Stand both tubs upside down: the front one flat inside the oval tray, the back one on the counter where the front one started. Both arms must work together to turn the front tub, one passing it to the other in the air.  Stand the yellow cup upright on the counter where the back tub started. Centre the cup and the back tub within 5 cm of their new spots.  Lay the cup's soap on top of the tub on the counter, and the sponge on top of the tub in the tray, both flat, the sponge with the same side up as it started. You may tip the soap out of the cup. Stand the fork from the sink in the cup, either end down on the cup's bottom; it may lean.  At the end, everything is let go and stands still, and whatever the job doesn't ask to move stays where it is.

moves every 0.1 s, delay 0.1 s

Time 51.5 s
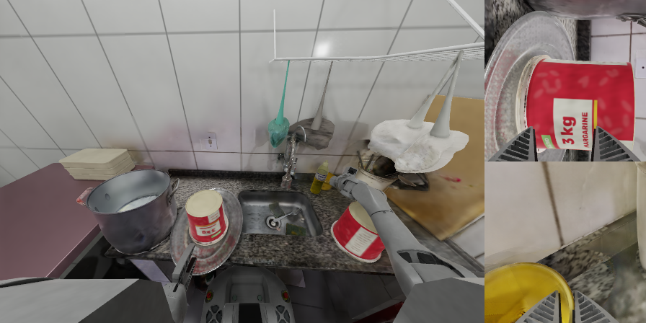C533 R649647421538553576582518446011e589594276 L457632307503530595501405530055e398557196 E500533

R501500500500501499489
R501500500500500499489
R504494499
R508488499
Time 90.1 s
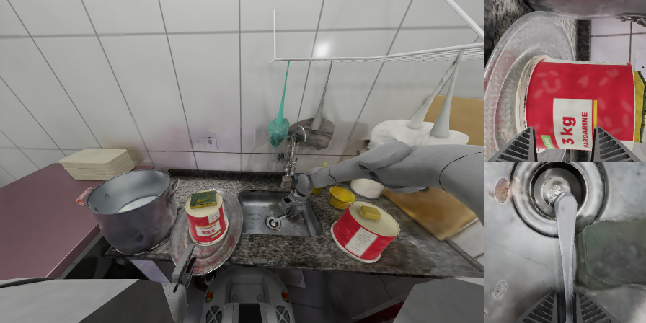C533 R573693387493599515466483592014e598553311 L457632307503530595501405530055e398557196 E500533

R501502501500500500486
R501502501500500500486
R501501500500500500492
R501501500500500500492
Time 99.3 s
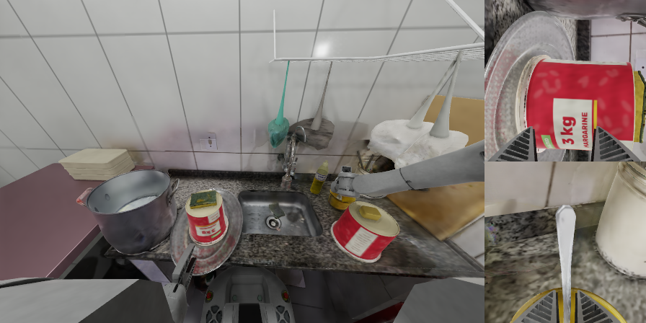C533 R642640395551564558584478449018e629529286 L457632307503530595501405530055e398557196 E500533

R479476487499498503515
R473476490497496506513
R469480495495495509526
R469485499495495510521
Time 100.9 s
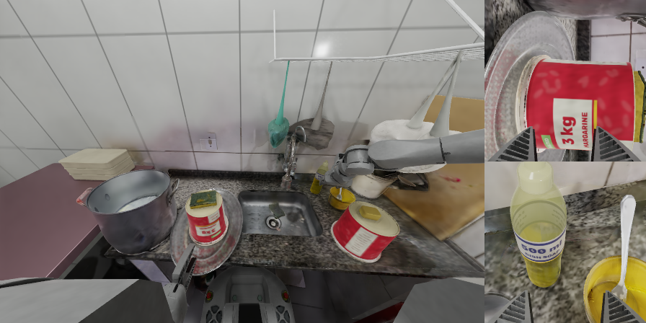C533 R616629389526582552593494464068e632520278 L457632307503530595501405530055e398557196 E500533

R497498501500499502500
hold
hold
hold
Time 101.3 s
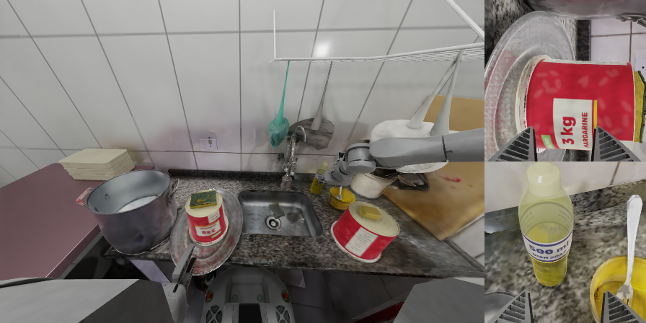C533 R615628390524582552593495464068e632520277 L457632307503530595501405530055e398557196 E500533

hold
hold
hold
hold
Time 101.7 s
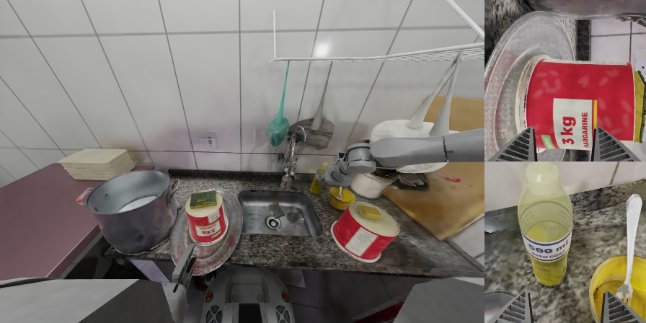C533 R615628390524582552593495465068e632520277 L457632307503530595501405530055e398557196 E500533

hold
hold
hold
hold
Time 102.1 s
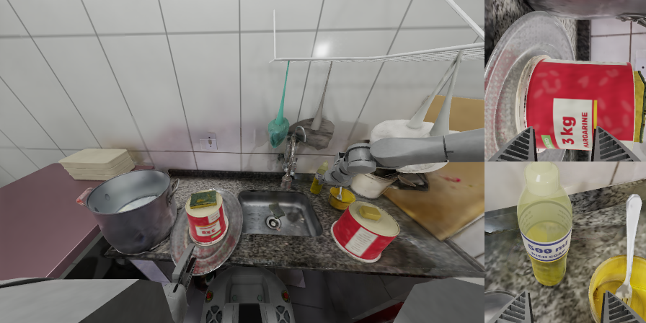C533 R616628390524582552593495465068e632520277 L457632307503530595501405530055e398557196 E500533

hold
hold
hold
hold
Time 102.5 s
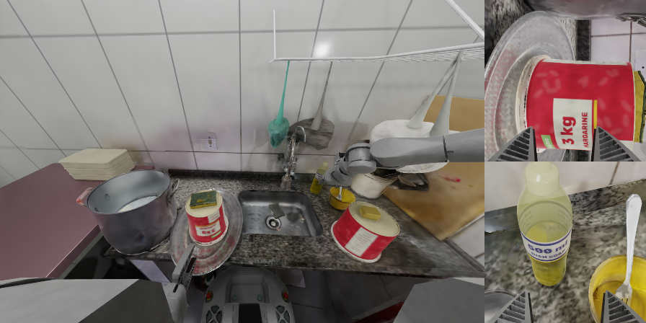C533 R616628390524582552593495465068e632520277 L457632307503530595501405530055e398557196 E500533

done
